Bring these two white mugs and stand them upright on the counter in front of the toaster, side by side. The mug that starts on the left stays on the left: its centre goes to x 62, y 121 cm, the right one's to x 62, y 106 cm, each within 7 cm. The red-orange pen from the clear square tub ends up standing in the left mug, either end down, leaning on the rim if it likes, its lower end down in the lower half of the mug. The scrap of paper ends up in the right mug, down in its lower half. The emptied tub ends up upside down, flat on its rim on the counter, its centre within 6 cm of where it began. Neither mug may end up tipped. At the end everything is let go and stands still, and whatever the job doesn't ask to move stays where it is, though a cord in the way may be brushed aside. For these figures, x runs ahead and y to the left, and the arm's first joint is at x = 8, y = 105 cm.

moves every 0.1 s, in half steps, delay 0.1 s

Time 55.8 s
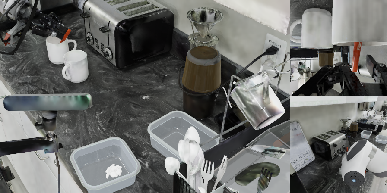C536 R426661566588536469533499594036e340550508

R455440468511520501500
R479448431516530505500
R503460407519536507500
R515474405519534507500
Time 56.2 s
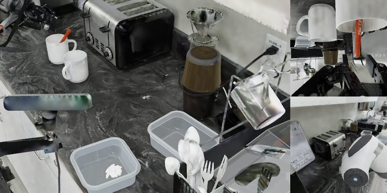C536 R422653562584540464541495591036e338546502

R524482401523538506500
R524486401525538505500
R519492413525536505500
R519492413527536506506
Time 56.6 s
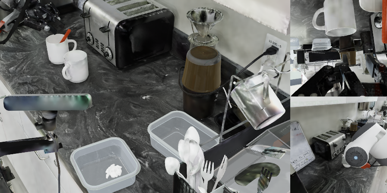C536 R427649548577545455555488582036e340542494

R519492413527536506506
R517494419527534506506
R518494417527534506500
R519494413527536506500
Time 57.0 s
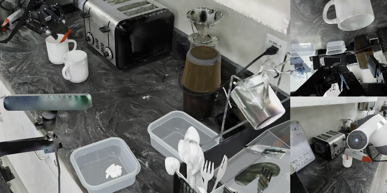C536 R431648536568552449567482572042e341539487

R518496417526536504500
R520496416526536504500
R522498416527536506500
R521500420526536504500
